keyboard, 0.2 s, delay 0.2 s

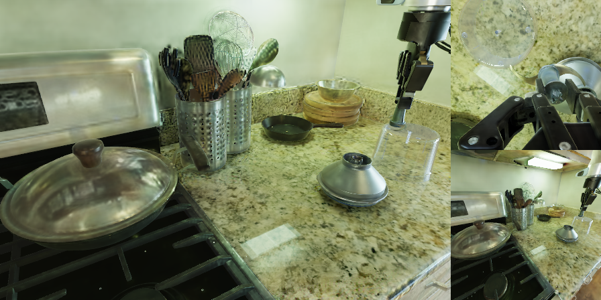R 358 174 555, 2 100 2, -31 2 -95, 28. Camera 366, -1 45 89, 100 1 0

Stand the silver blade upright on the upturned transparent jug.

> d16 f9 w9 x28
